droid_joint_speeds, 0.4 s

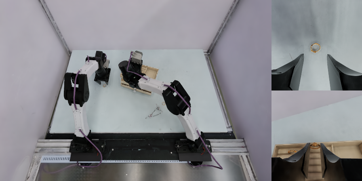R joints 47 128 101 3 68 24, 485 -1 176, 91 -38 -15, -38 -92 -1, 20. L joints -7 123 95 -49 0 0, 428 251 40, 24 -3 -97, -13 -99 0, 46. Camera -181 14 952, 51 1 -86, 0 -100 -1

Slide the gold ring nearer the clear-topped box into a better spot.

[0.00, -0.01, -0.02, 0.02, -0.01, -0.01, 0.88, 0.00, 0.00, 0.00, 0.00, 0.00, 0.00, 0.47]
